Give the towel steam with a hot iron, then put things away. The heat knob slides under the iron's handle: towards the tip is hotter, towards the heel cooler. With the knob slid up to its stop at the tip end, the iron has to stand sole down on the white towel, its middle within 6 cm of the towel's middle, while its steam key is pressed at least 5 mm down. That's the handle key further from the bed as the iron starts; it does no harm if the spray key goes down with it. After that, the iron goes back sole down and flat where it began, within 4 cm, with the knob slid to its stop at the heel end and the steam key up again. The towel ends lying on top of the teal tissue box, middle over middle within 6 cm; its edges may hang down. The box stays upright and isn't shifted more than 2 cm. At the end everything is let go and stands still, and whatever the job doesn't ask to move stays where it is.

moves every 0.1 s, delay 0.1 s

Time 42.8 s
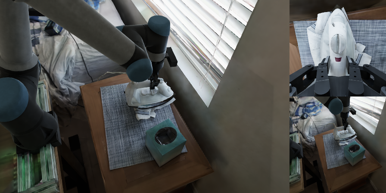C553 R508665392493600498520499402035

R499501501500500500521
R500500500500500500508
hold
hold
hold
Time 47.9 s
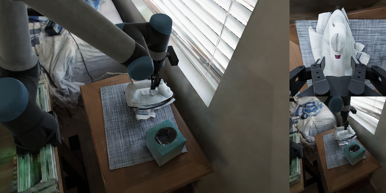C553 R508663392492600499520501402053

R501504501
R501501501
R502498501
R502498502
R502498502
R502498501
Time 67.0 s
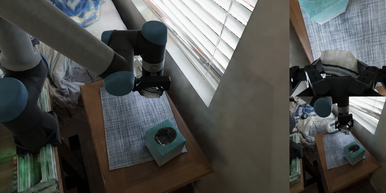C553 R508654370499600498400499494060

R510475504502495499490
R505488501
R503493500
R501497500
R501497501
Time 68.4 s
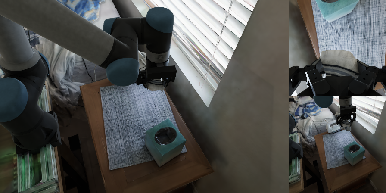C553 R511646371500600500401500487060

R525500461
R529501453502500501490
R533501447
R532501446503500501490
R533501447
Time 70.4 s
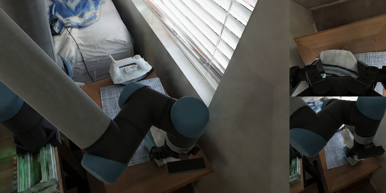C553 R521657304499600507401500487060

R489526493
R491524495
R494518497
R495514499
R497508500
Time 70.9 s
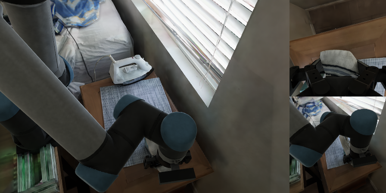C553 R517666302500600507401500487059

R497505500
R498503500
R498503500
R498503500
R498503500
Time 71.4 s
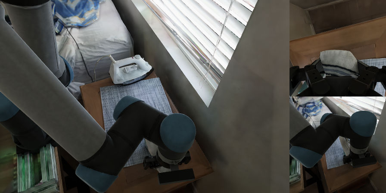C553 R517667302499600507401500487059

R499502500
hold
hold
hold
hold
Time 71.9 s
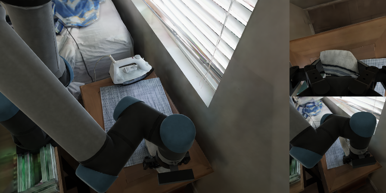C553 R517667302499600507401500487059

hold
hold
hold
hold
hold
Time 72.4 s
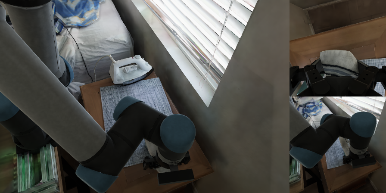C553 R517667302499600507401500487059

hold
hold
hold
hold
hold
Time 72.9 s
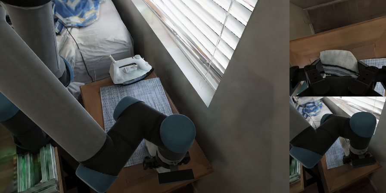C553 R517667302499600507401500487059

hold
hold
hold
hold
hold
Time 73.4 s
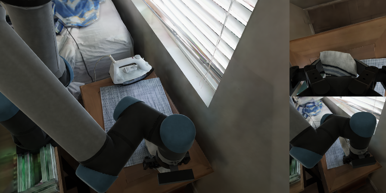C553 R517667302499600507401500487059

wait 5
R499500499498499498490
R499500499496499496490
R499500498494500493490
R499500498492500491490
R499500498491500490490
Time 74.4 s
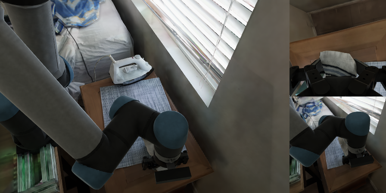C553 R517668301505600501401505487059

R499500499491499491490
R499501500494500494490
R498501501496500497490
R498501502499500499479
R499500502500499500487
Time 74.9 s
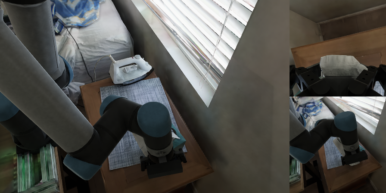C553 R516668300515598491402514486041

R500500502500499500494
R500499501500500500494
R501499500500500499494
hold
hold
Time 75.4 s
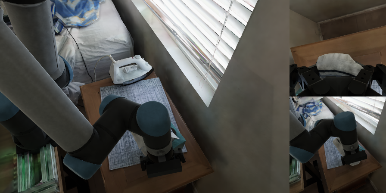C553 R516668301516598491402514485038

hold
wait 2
R503495502500501500488
R506490504
R511483506500503500490
R514479507500503500490
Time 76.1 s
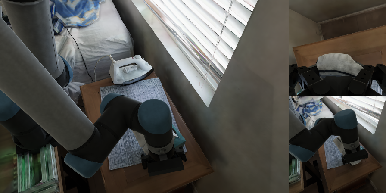C553 R517666302515598491402514486038

R518477509500504500490
R519478510499503500490
R522482512499504500490
R524484513499503500490
R525487513500503499490
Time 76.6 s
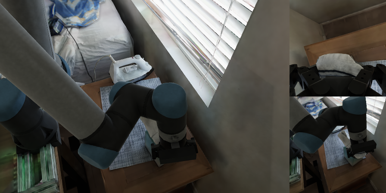C553 R526657306514598490401514492038

R523490512500503499490
R516494509
R511497506
R505499503
R503500501
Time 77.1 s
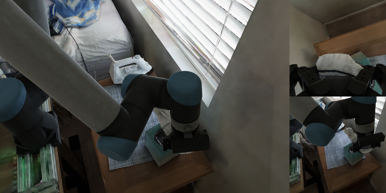C553 R533654310515598489401515495037

hold
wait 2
R497506498
R493511496
R487518492
R485522490
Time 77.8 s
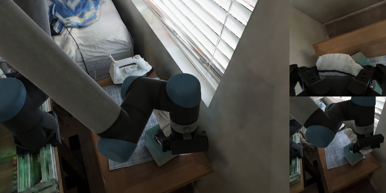C553 R532656309515598489401515495037

R483523489
R484521490
R483518490
R483517490
R485514491
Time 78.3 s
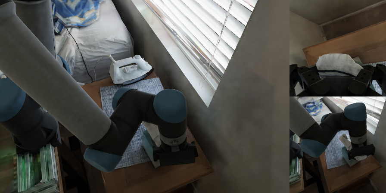C553 R525665305515598489401515495037

R487512492
R491508494
R493506496
R496503498
R497502500
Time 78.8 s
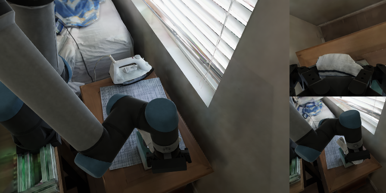C553 R521669302515598489401515495037

hold
hold
hold
hold
hold
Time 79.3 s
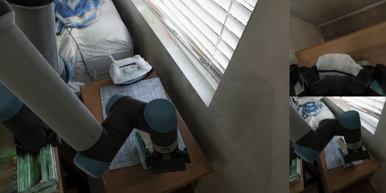C553 R520669302515598489401515495037

hold
hold
hold
hold
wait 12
R502495501502502496490
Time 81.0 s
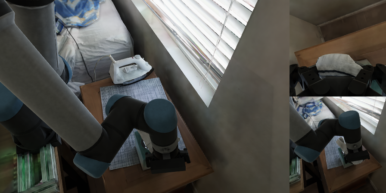C553 R520669302515598489401515495036

R504489502504503492490
R506482503506505485490
R507477504507505481490
R505474505508506480490
R503472505508506481490
